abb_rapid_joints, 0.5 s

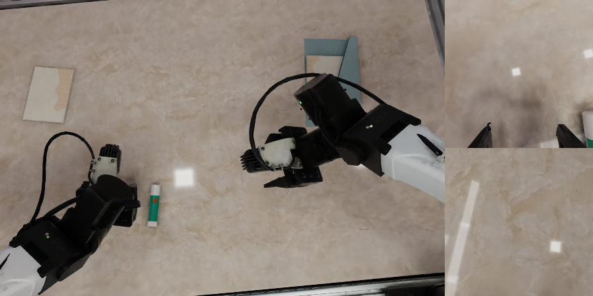R joints 34 105 72 -36 -39 -56, 273 -87 99, -13 66 -74, 99 15 -3, 52. L joints -44 89 41 -14 -19 -28, 274 207 37, 53 -8 -84, -20 -98 -4, 55. Camera 156 -6 752, 25 0 -97, -9 -100 -2
T_ROB_R: MoveAbsJ [34.5,105.4,72.3,-35.9,-38.5,-56.5], vmax, fine, tool0;
T_ROB_R: g_MoveTo 52.1;
T_ROB_L: MoveAbsJ [-44.0,89.1,40.5,-14.4,-18.5,-28.1], vmax, fine, tool0;
T_ROB_L: g_MoveTo 55.0;

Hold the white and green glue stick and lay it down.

T_ROB_R: MoveAbsJ [32.8,110.8,78.2,-44.4,-49.0,-53.3], vmax, fine, tool0;
T_ROB_R: g_MoveTo 51.5;
T_ROB_L: MoveAbsJ [-60.9,88.3,37.4,-10.2,-34.8,-44.2], vmax, fine, tool0;
T_ROB_L: g_MoveTo 53.0;
